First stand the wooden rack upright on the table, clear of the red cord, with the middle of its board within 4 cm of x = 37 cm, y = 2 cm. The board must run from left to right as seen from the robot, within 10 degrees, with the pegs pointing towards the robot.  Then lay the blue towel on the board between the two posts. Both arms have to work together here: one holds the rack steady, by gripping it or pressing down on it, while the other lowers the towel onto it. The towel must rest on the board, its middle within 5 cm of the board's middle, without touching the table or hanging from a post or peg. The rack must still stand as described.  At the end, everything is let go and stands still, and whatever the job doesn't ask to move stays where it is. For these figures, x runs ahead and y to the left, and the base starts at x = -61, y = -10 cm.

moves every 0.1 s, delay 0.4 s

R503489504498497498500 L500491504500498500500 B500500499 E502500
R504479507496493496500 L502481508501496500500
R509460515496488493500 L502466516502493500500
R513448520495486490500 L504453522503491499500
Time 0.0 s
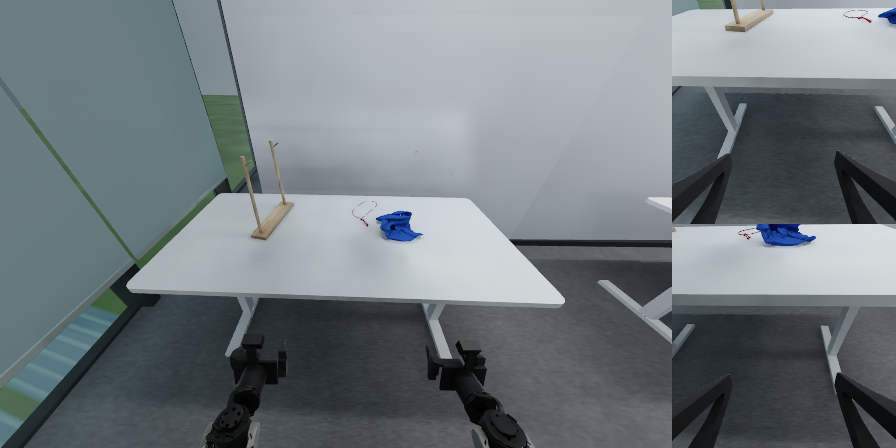C536 R578662325500538592600501500089e575648168 L454658328499537593600501500089e461649170 E500536

R514445527494484489500 L506448528503491498500e515515542
R514444533494484489500e581499567 L506447531503490499500e512515549
R515447541494484490500e599485578 L505450535503491499500
R518448548493483489500e650443591 L504450538503491500500
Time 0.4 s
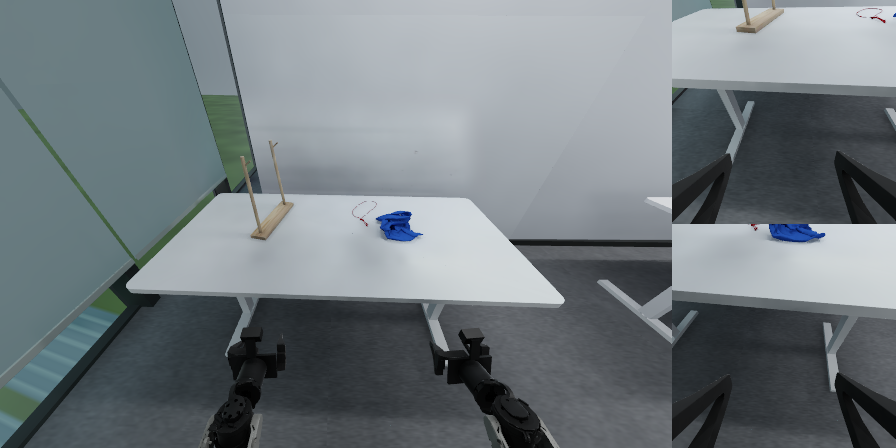C536 R581655328494546589599496509089e583650173 L452653330491538592600502508089e464650174 E500536

R519453551493484489500e651427593 L505459534503492499500
R520456555491484488500e650413597 L507467531503494499500e505505548
R524455560490483487500e644402603 L504474528502495499500e497504542
R525458554492486487500e630404593 L504484517
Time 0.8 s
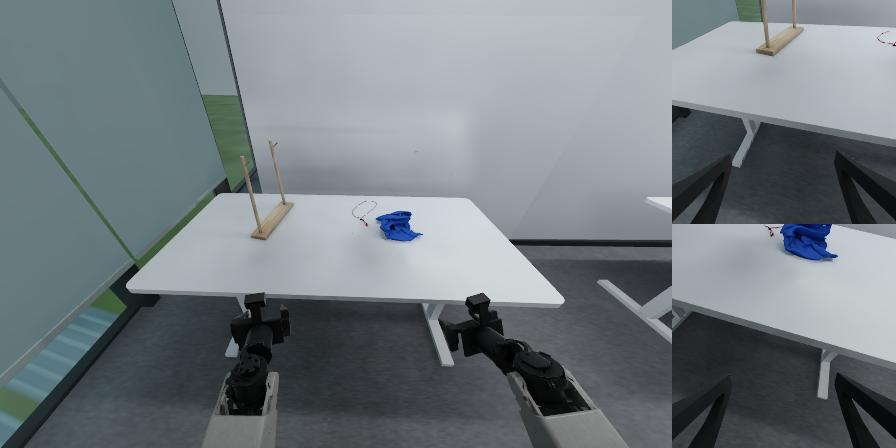C536 R585640337485551585596488524089e605650190 L453636341478537590597502523089e470656191 E500536

R527462547493489488500e616406581 L501490508
R529462550492489488500e608401582 L502492506501499500500
R531463551492489488500e597400580 L502491509e488501514
R532463551492490488500e587400577 L503489510501498500500e484501517
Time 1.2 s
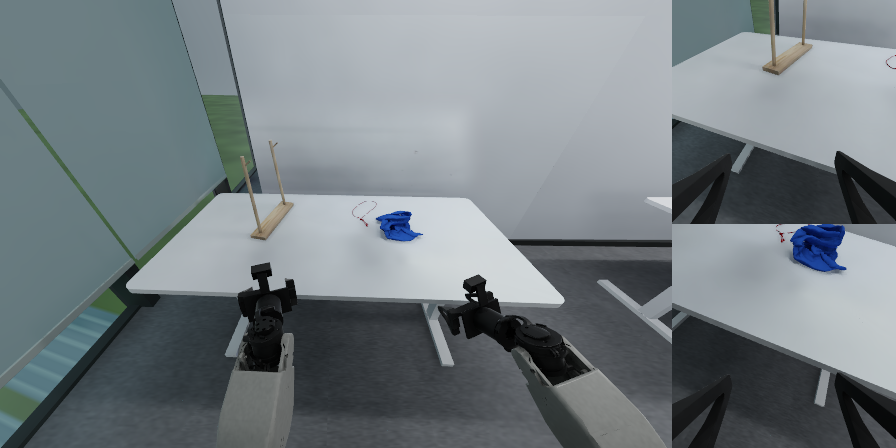C536 R585635345479553582593486533089e624643203 L455625352472536589595500531089e475658208 E500536

R534463549493492488500e575404570 L505489510
R534466544494494489500e564410560 L502491507
R532468538495495491500e553418550 L503495505
R529472532496496492500e543427540 L503497503e485501505
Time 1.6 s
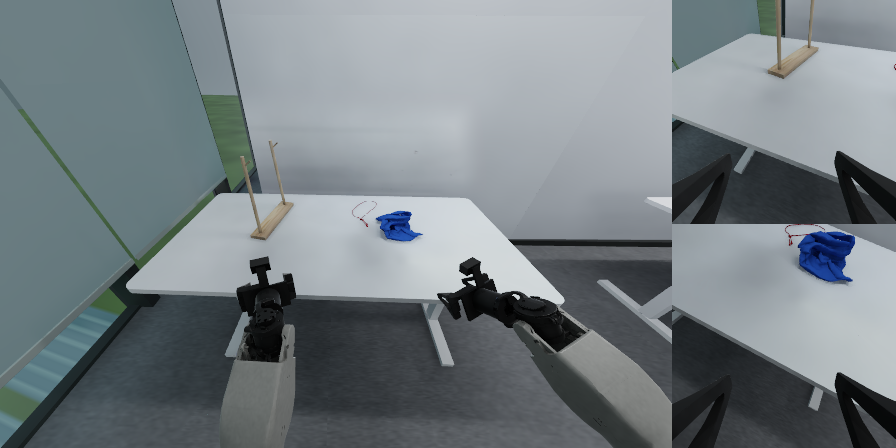C536 R585630353475558578589483542089e641631216 L454623354469536588594499534089e474658212 E500536

R526476526497497494500e534437531 L503498501e481501504
R521480521498498495500e527448524 L503497502
R517483517499498496500e520458518 L500496502
R512485513499498497500e513468514 L502496502
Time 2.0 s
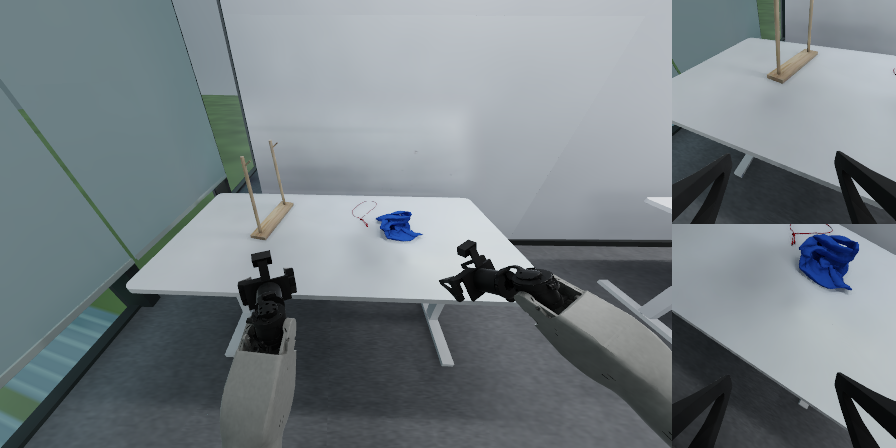C536 R589625361473563573585480548089e654616230 L453621356468536588594500534089e470658215 E500536

R507488509 L503498501e487500503
R502492504 Le487500502
Re503494501
R497503497e503494500
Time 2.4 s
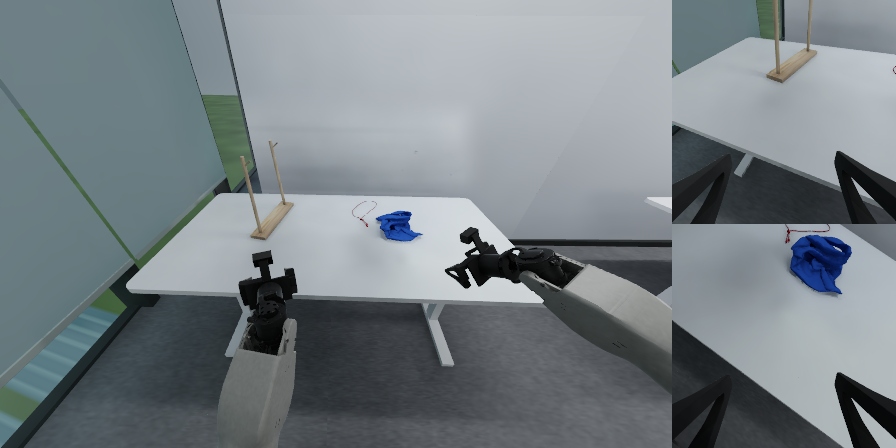C536 R594621368475566571582477551089e662602237 L454621356468535588594501534089e466658216 E500536

R498502497
R502497499
R501498499
R499502498
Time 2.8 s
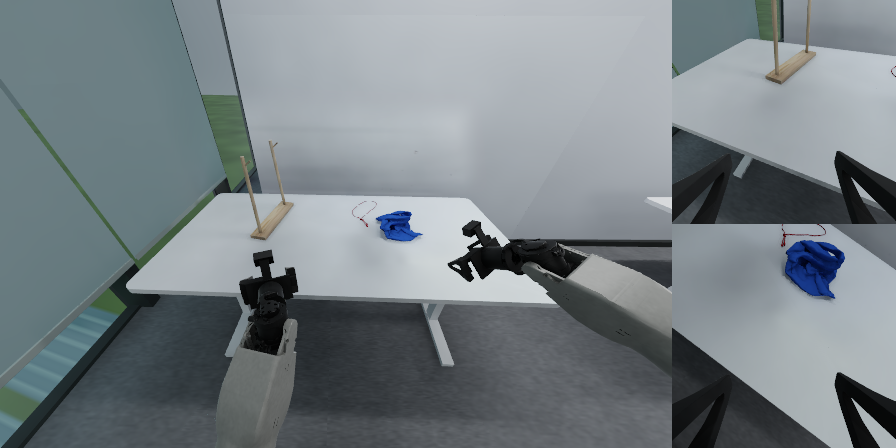C536 R595619370474566570582476552089e664597239 L454620356468535588594501533089e463658216 E500536

R499501499
hold
hold
hold
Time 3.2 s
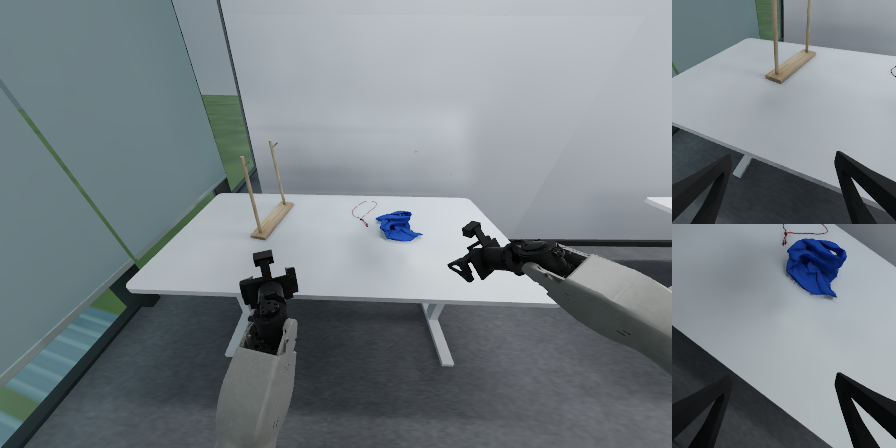C536 R596618370475566571582476552089e664597240 L455620356469535588594500534089e463658217 E500536

B505502500
B509504500
B514506500
B517508500
B519509500
B519509500
B519509499
B519508500
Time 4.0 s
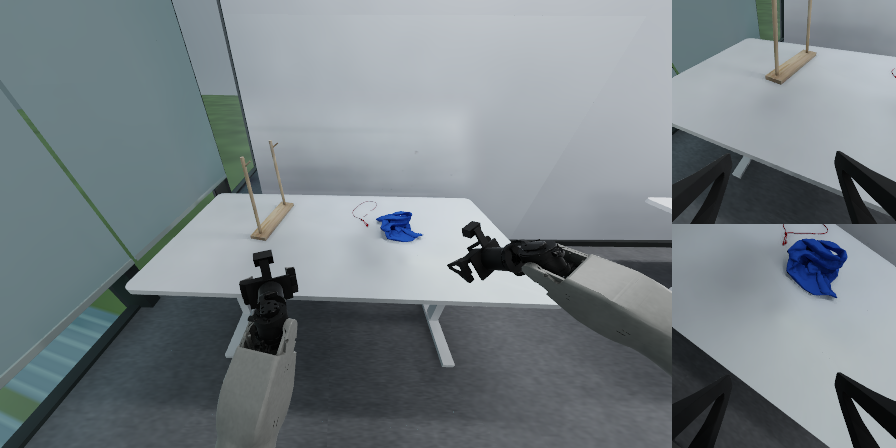C536 R595618370475566570582476552089e664596240 L454620357469535588594500534089e463658217 E500536

B519508500
B519508500
B519508500
B519509500
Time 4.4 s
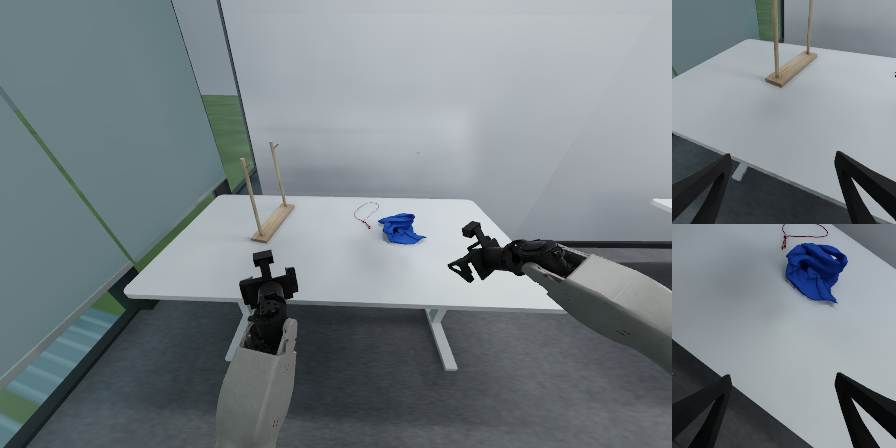C536 R592617371475566570582476552089e660595241 L451619357468535588594500534089e460657217 E500536

B519509500
B519509500
B519509500
B519509500
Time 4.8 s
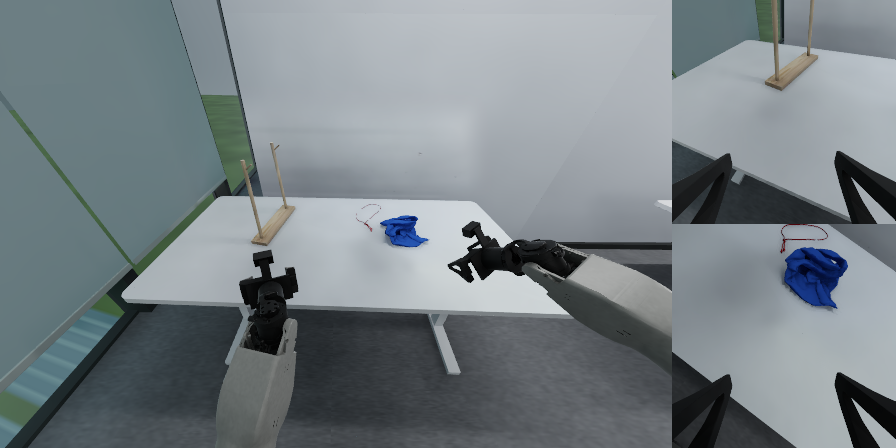C535 R595616371473566570581476554089e666594242 L454618355467535588594500535089e465656215 E500536

B519508500
B519508500
B518508500
B518509500
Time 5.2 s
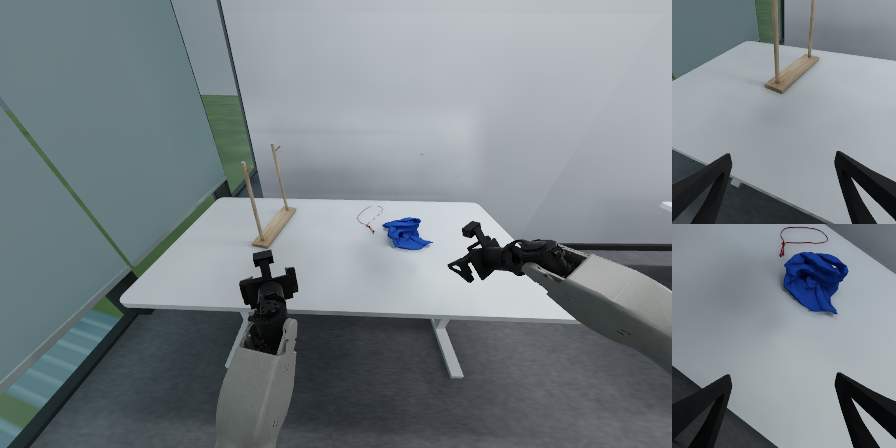C535 R594616369474566570582476552089e664594239 L453618355468535588594500534089e463656215 E500536

B518509500
B519509500
B519509500
B519508500
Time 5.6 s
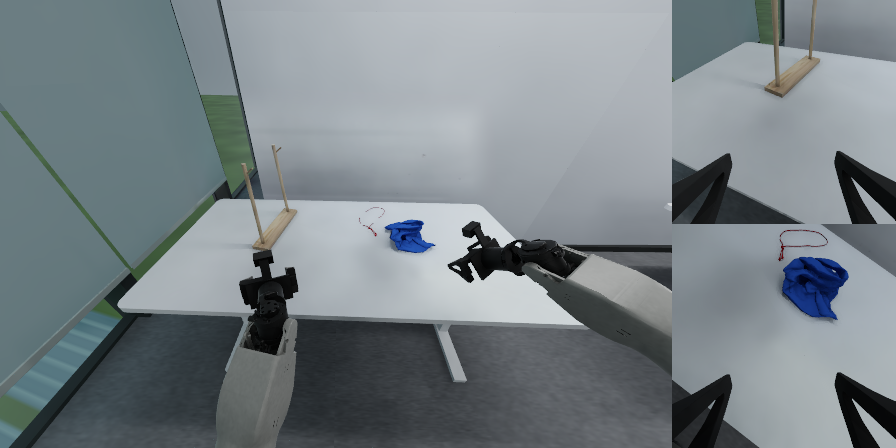C536 R595614366475566570582476552089e663592236 L454616353469535588594500533089e463654213 E500536

B519508500
B519508500
B519509500
B519509500
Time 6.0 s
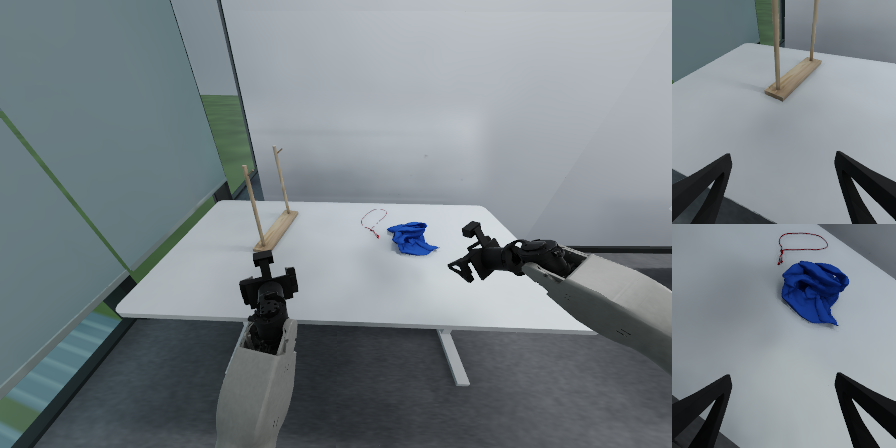C535 R588612369476566571583476551089e655590237 L447614357470535589595500532089e454652217 E500536

B519509500
B519509500
B519509500
B519508500
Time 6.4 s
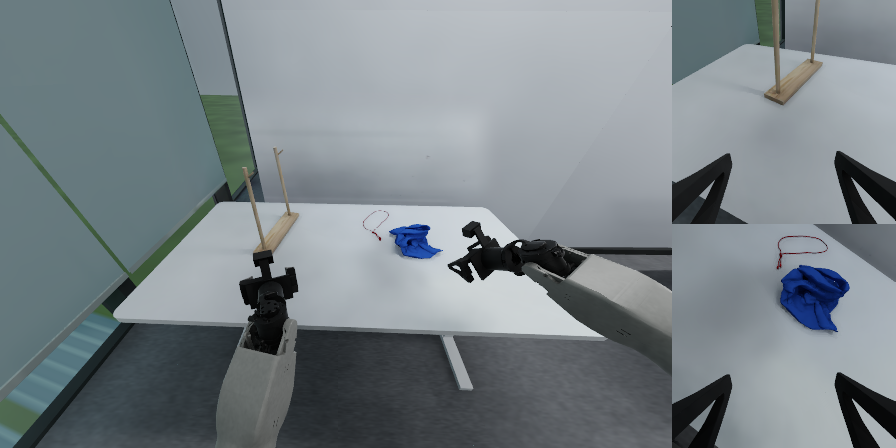C536 R590614366475566570582476552089e659592236 L449616353469535588594500533089e458654213 E500536

B519508500
B519508500
B519509500
B519509500
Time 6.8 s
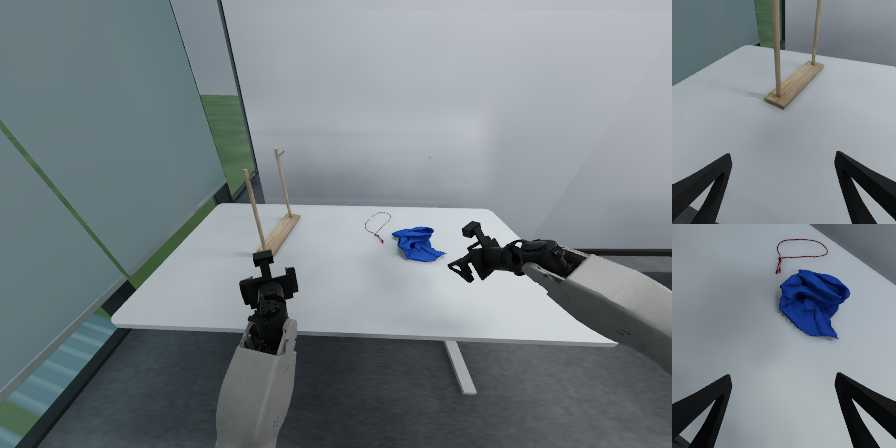C536 R593617369474566570582476553089e662596239 L452620355468535588594500534089e462658215 E500536

B519509500
B519509500
B519508500
B519508500
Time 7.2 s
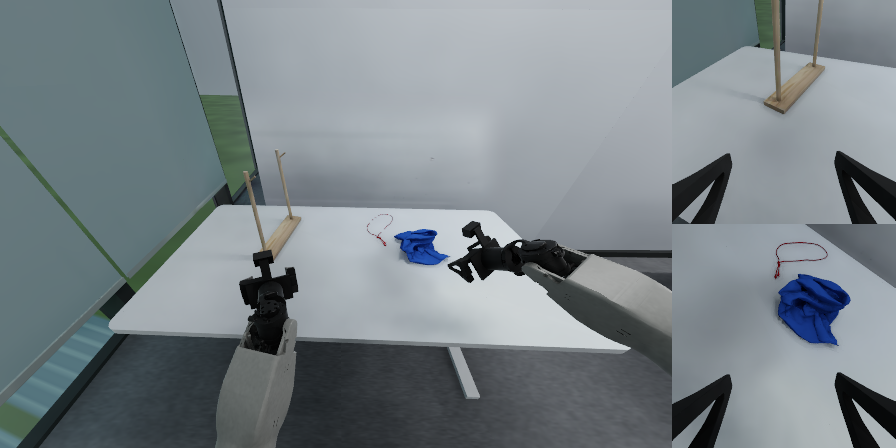C535 R592614371475566570582476552089e660592240 L451616357469535588594500534089e459655218 E500536

B519508500
B519509500
B519509500
B519509500
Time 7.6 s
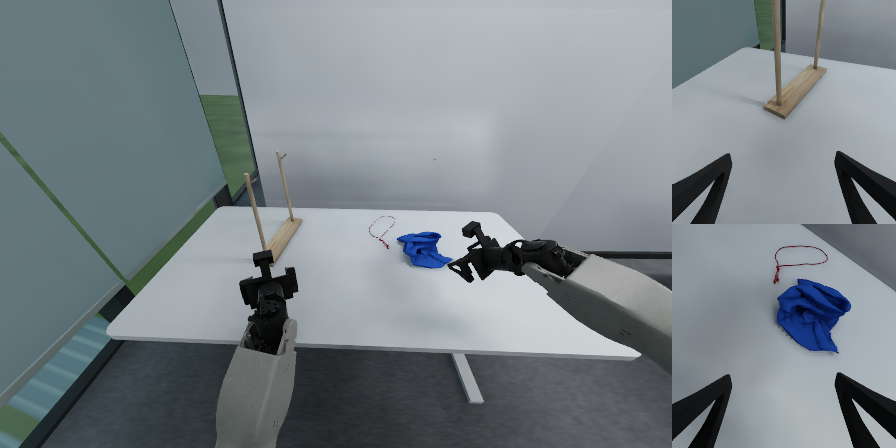C535 R592616372475566570582476552089e660594242 L451618359469535588594500533089e459656219 E500536

B518509500
B518508500
B518508500
B519508500
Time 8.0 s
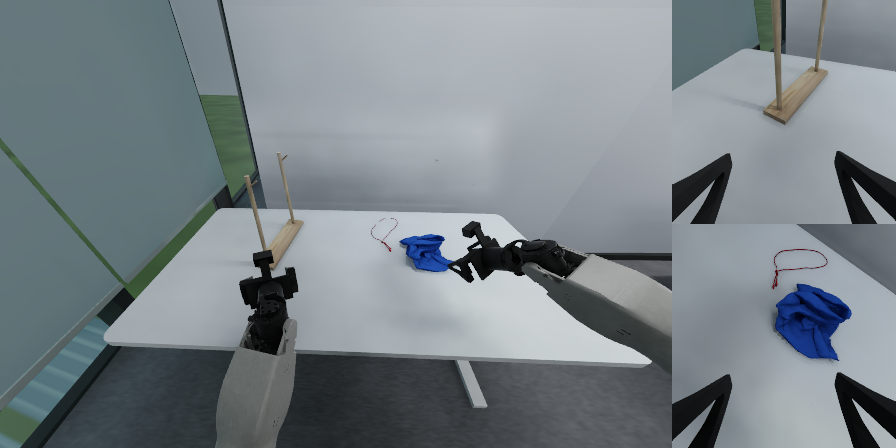C536 R592616368475566570582476552089e661594238 L451618354468535588594500534089e460656214 E500536

B519509500
B519509500
B519509500
B519509500
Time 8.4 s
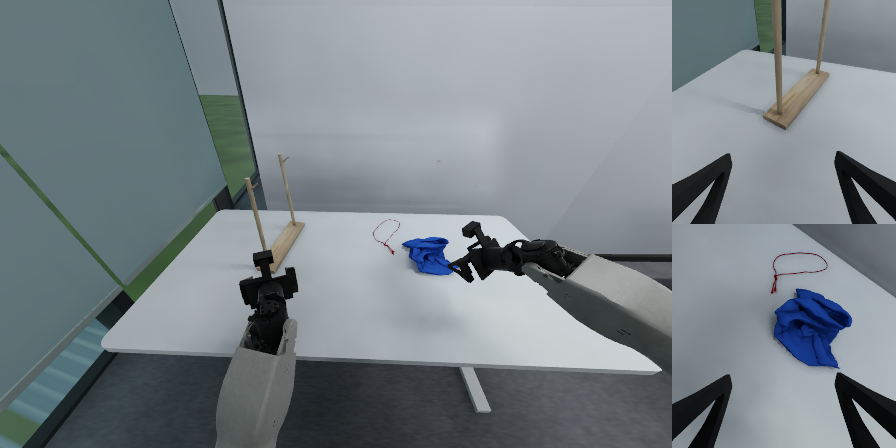C535 R588617371475566570582476552089e656595241 L447619358469535588594500533089e455657218 E500536

B519508500
B519508500
B519508500
B519509500
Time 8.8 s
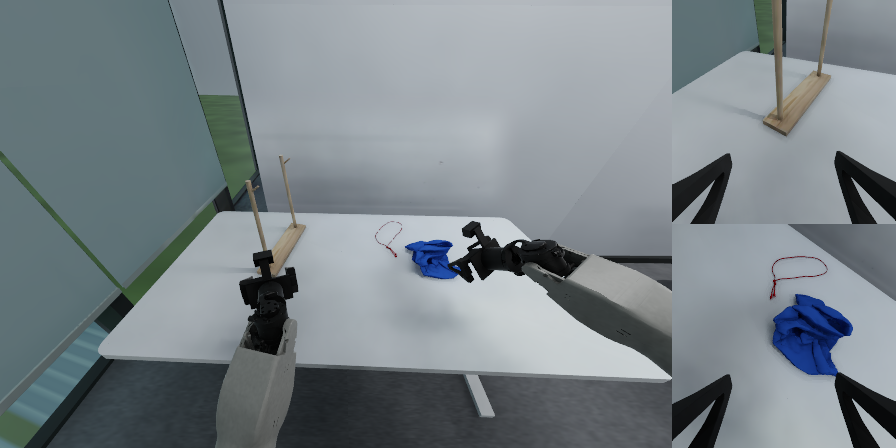C535 R595614368475566570582476552089e663593238 L454617355469535588594500533089e462655215 E500536

B519509500
B519509500
B519509500
B519509500
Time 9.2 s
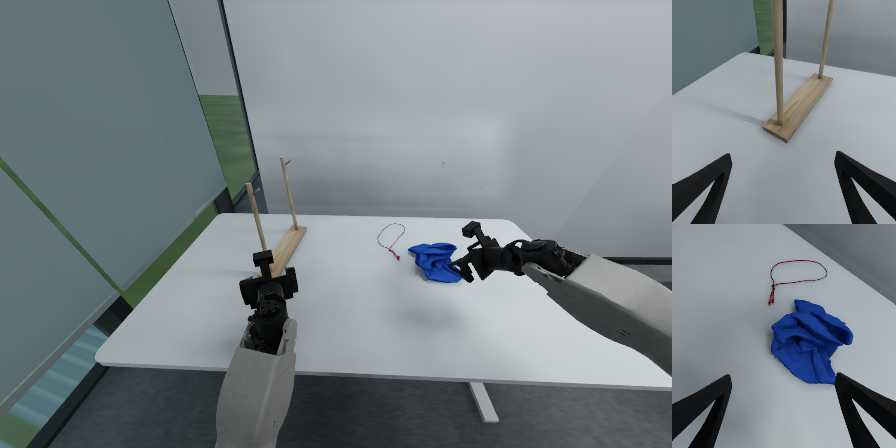C535 R594614370476566571583476551089e661592238 L453616358470535589595500532089e460654218 E500536

B519509500
B519508500
B519508500
B519508500
